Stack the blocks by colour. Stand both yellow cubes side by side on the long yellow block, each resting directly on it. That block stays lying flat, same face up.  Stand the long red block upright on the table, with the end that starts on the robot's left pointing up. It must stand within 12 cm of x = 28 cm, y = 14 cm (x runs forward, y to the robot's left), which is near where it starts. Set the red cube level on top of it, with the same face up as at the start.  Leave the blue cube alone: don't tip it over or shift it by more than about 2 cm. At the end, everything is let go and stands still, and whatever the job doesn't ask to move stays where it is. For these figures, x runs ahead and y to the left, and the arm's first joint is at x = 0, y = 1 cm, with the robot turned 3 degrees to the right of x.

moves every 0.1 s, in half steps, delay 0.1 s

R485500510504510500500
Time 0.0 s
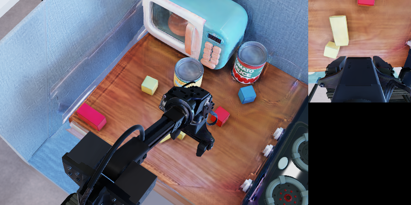C564 R518703323498599488420505560052

R470502516506520497500
R461500523508524497500
R455502528508524497500
R468502516506514497500
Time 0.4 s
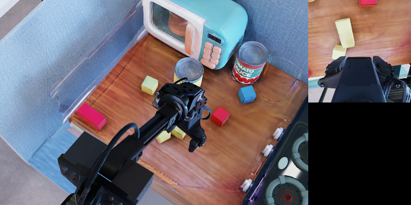C564 R513703327499600492431505572052

R471504514506512497500
R471506514506516499500
R471506514506514499500
R477506511504512498500
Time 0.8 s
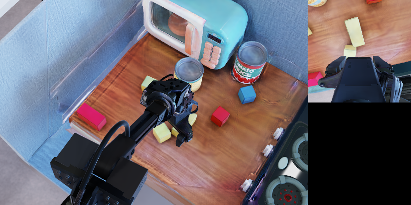C564 R509704330499600496438503579052

R481508506504510500500
R484512504504510500500
R486514504504510500500
R488516501502510500500
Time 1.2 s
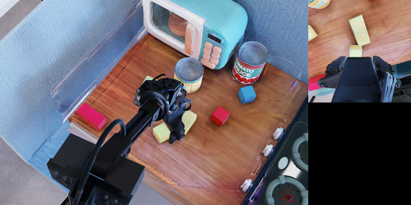C564 R507705332500600499444501583052

R488518501502508500500
R490512501
R492508497
R494506497
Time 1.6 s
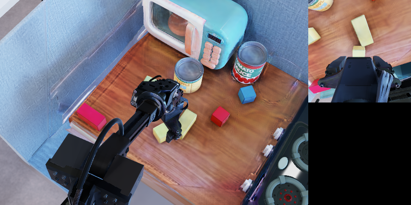C564 R506705333501600501446500584052

R494506497
R496506497
R496506497
R496504499
hold
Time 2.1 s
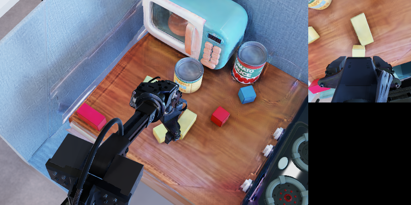C564 R505706333501600501447500585052

hold
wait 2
R501512496498504500500
R505522493498506500500
R503526494
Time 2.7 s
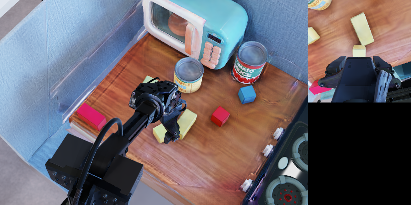C564 R505707333501600502448499585052

R501526496
R501522496
R502518498
R502516498
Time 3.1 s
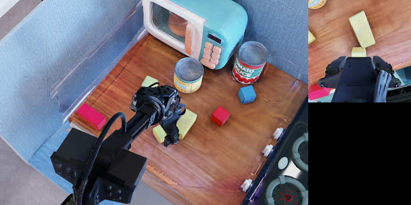C564 R505711333501600502448499585052

R502518498
R502518498
R501516496
R501510496
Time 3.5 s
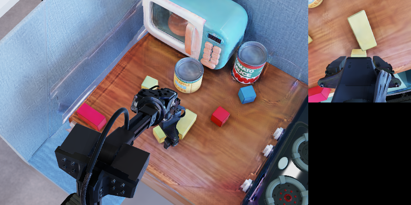C564 R505714333501600502448499586052

R502506498
R504502498
R502502498
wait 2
R502502498500502500460
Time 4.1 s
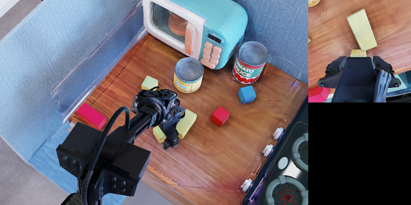C564 R505714333501600501448499586052

R500502500500500500460
R500502500500500500462
R502500500500500500471
R500500500500500500471
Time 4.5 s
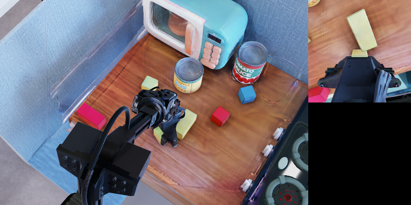C564 R505714333501600501448499586029

R500500498500500500471
R500478500500496500490
R502456500500490500490
R510438503502476498490
R519430510506466497490
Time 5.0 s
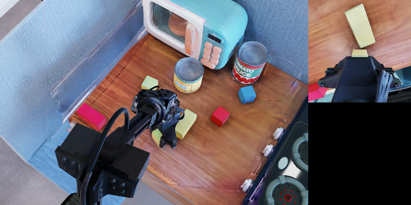C564 R504711330498600496441502581029

R532446516508470497490
R540466515505476495490
R538478511503482496490
R529484508502486498490
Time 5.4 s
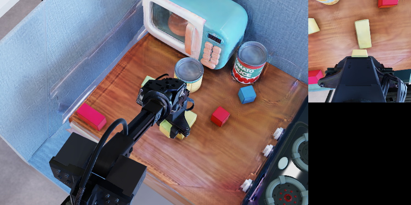C564 R510703333500600500427500568029

R523492507502488498490
R519498506504490498490
R517506506502490498490
R517506506502490498490
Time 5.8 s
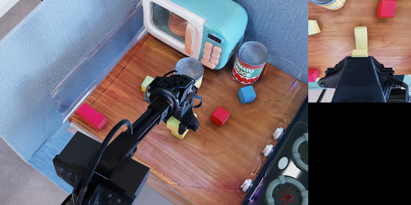C564 R512703333500600500421500562029

R517506506502490498490
R517502506502492498490
R513500506
R509498505
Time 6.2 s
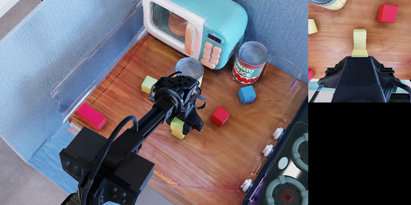C564 R514705334500600500418500557029

R506496503
R506494503
R506496503
R506494503
R504496501
R502496502
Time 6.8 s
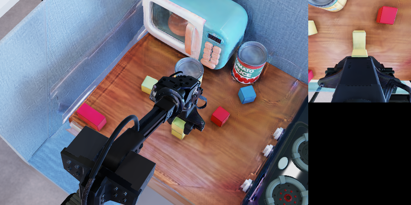C564 R515705334501600501418500557029

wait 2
R498506498500498500490
R494510501498498502490
R490512497
R491512495
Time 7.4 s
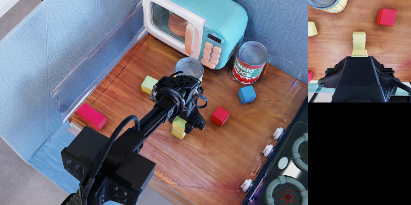C564 R515705334501600501418500557029

R491514495
R492516497498498502490
R492516497
R491510495
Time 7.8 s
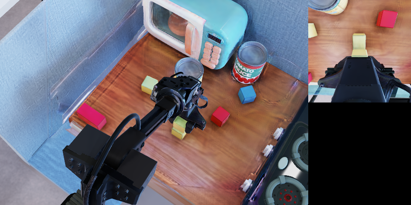C564 R516706335502600503417500556029

R491508495
R491506495
R494506497
R492506497
R496504499
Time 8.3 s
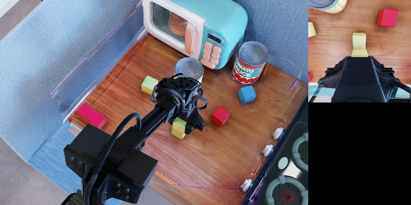C564 R515707335501600502417500556030

R498502496
R498500500
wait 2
R500500498498500500523
R498500498498500500523
R500500502500500500519
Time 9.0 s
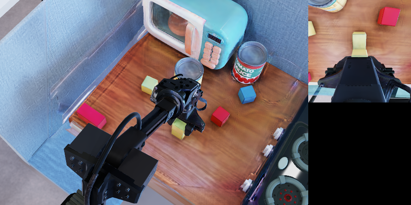C564 R515707334501600502417500557048

hold
hold
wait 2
R498476502
R499450504500498500500
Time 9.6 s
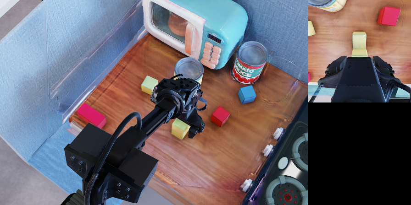C564 R514707334499600500418500557051

R485448528502494498500
R477452555505494495500
R471460558504492498500
R467482560504492498500
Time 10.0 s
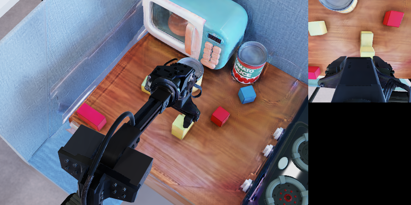C564 R510699340499600500415500553051

R466498565504494498500
R462510565500492500500
R473508542498494500500
R476510537500494500500
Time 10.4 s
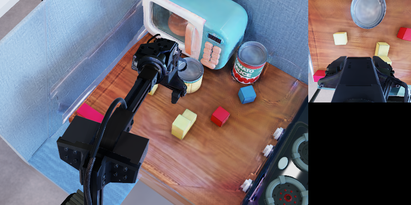C564 R504699352500600502413499550051

R477514541
R477516541500496498500
R478516533
R483510526500496500500
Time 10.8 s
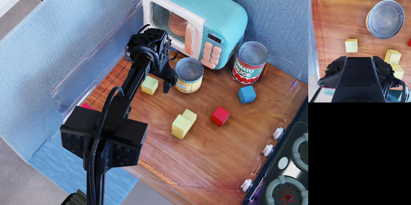C564 R500702359500600502413499549051

R488512518
R494512513
R495512509
R495510511502498500500
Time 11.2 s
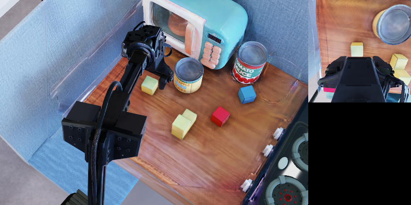C564 R499704361500600501412500548051

R495510511
R497510510
R497508510
R495502509
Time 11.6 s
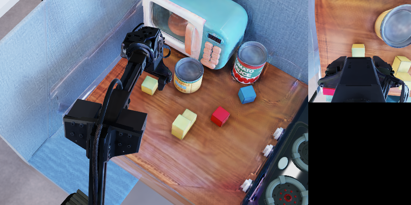C564 R498707362500600500412500547051

R499498506
R499496506
R499498506
R501496506
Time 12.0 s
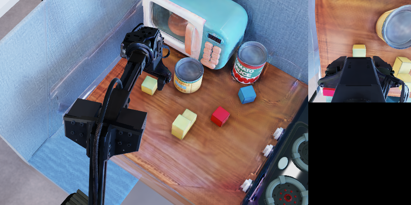C564 R498707362500600501412500547051

hold
hold
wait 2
R503512494498500498500
R508522487496498499500
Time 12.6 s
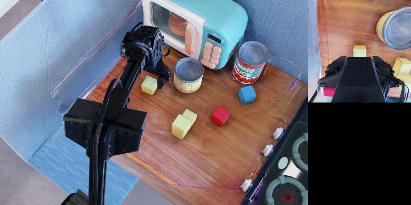C564 R498707363500600502412499547051

R505518489
R503520492
R505526491
R503526492
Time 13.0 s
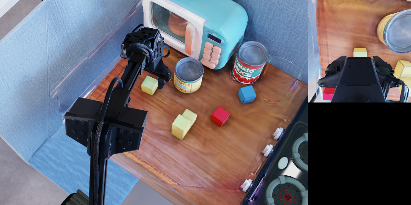C564 R498710364501600503412499547051

R503520492
R503518492
R503520492
R501522492
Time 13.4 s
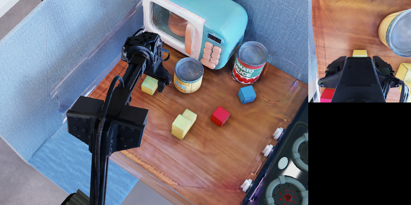C564 R499713364501600503412499547051

R503518492
R503512492
R503508492
R503504492
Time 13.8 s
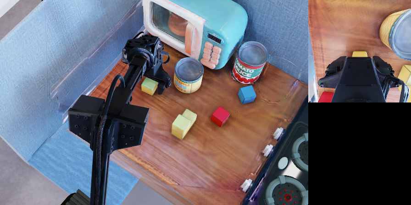C564 R498714364500600502412499547051

R503504492
R503504494
R501504496
hold
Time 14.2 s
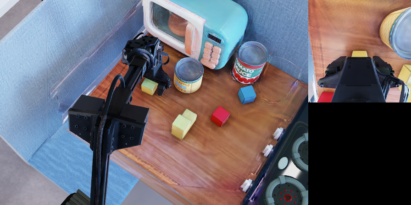C564 R498715363500600502412500547051

hold
R502502498498500500460
R502500500498500500460
R500502498500500500462
R500500500500500500471
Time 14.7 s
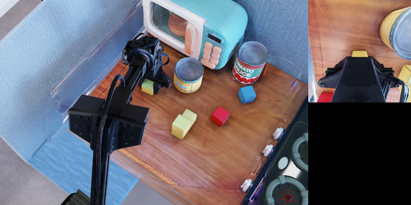C564 R498715363500600501411500546029

R500500500500500500471
R500500500500500500471
R502480498
R504460498
R526448479500506500490
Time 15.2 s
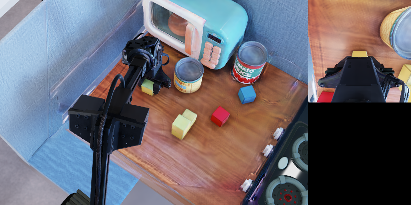C564 R498715362499600498411500546029

R548444464504510498490
R561452454504510498490
R565464452504510500490
R555476457502510500490
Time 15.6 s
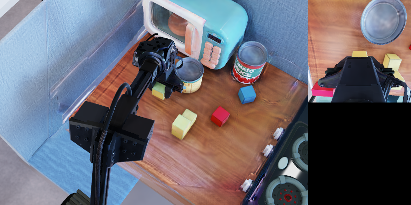C564 R507707354500600499413500550029

R548482464504510500490
R539488471502506500490
R533488476502506498490
R528488480504506498490
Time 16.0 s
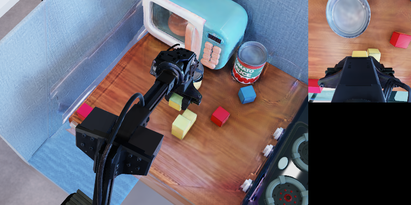C564 R515706347499600499416500554029

R522490485
R515492490
R511496493
R513498494
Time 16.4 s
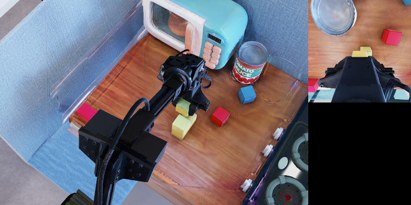C564 R518705345499600499416500555029

R513500494502502498490
R515502492
R513502492504504500490
R511502493
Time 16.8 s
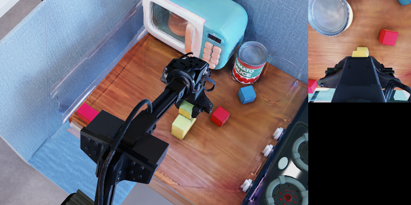C564 R520706343500600500417500555029

R508500497
R504498501
R502496502
R504496501
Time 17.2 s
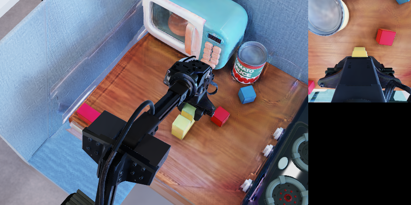C564 R521707343500600500417500556029

R502496502
hold
R498502496
R495506495
R493508493500502500490
R494504497
R496504497
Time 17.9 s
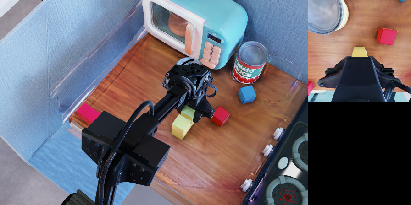C564 R520708342500600501417500556029

R496508497
R496508497
R498504498
R498502498
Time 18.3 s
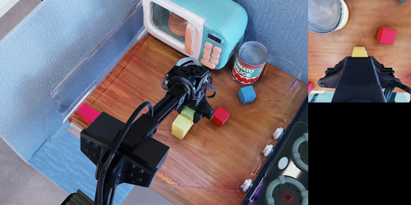C564 R520708342501600502417500556029

R496504499
R496504499
R496502499
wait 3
R500502500500502500523
R500502500500502502523
R500500500500500500519
hold
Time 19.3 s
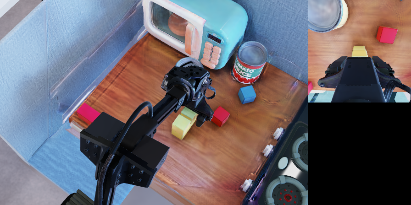C564 R520708341501600501417500556051

hold
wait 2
R500474500
R500450500
R486448502500514500500
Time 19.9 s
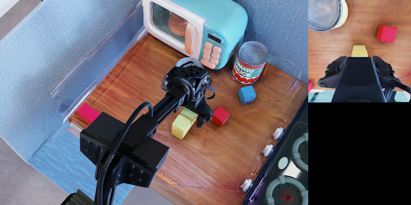C564 R519707340499600498417500556051

R472452505503528496500
R461470507503532494500
R449484508501532496500
R446496503500530496486
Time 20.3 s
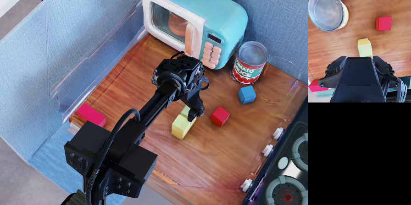C564 R513699342501600502436499576051

R448502502499530494486
R448500504499530494493
R446502505501530496500
R446502503501530496500
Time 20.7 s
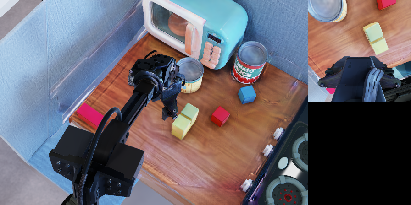C564 R503700342504600500458502591038

R446502503501532494500
R448502504501530494500
R446502503500530496500
R446502503500532496500
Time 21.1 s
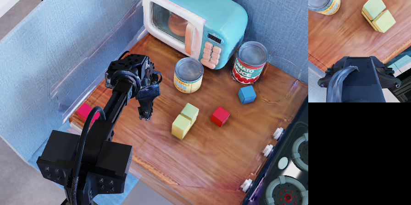C564 R493701343507600498485503599038

R446502503501532494500
R448502502501530494500
R446502501500530496500
R446504501500532496500
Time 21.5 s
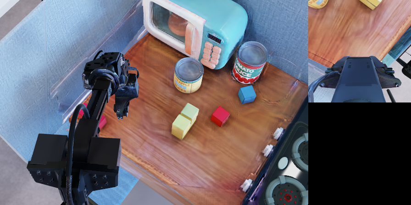C564 R483702344509600498512501599038

R448506500499530494500
R448508502499530494500
R450506502498530496500
R468506502498516496500
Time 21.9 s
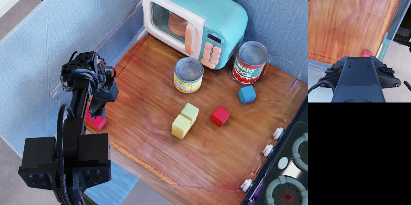C564 R473702344511599495538501593038

R472506503500512498500
R470506504500520498500
R470508502498518498500
R476506501500510498500
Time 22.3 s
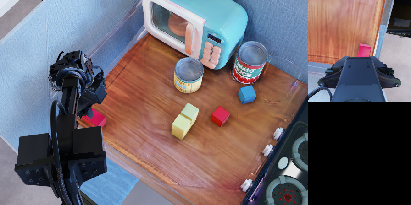C564 R468704344512599493549500587038

R484506502500508498500
R484508502500510498500
R486510502498512498500
R484510504500510498500
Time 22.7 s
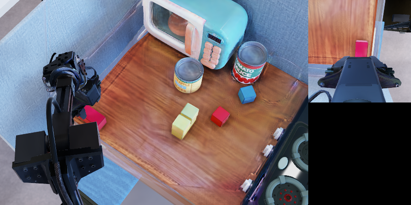C564 R465705344512599492556500583038

R486510504500510498500
R486508502500508498500
R492504503
R494502503
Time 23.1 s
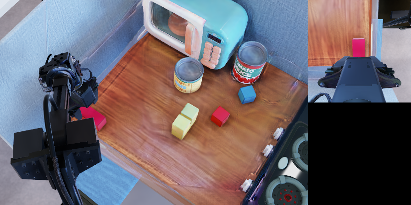C564 R464707344513599491561499579038

R496498502
hold
R496500502
hold
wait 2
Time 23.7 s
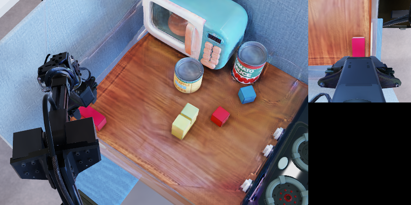C564 R463707345513599491561499579038

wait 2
R507512495498500500500
R515522490494500497500
R513518490494500497500
R509518495
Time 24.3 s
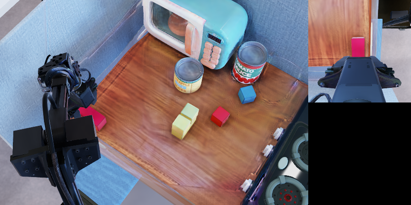C564 R463709344513599489561500579038

R508520497
R507524495
R507520493
R507518493
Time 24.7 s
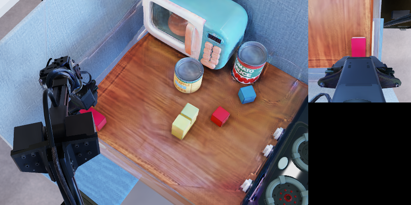C564 R463712345513599490560500580038

R505518495
R505518495
R507516495
R507512493
